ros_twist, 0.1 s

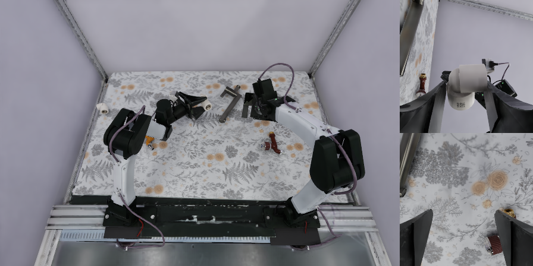R 402 -205 109, 61 -7 -79, -14 -99 -2, 85. L 453 24 128, 62 -79 -2, 18 12 98, 49. Camera -108 17 853, 49 2 -87, 1 -100 -2

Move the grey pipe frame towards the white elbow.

right_twist: {linear: {x: 0.234, y: 0.129, z: -0.032}, angular: {x: -0.18, y: -0.27, z: -0.56}}
right_gripper: {position: 0.081}
left_twist: {linear: {x: 0.000, y: 0.000, z: 0.000}, angular: {x: 0.00, y: 0.00, z: 0.00}}
left_gripper: {position: 0.006}
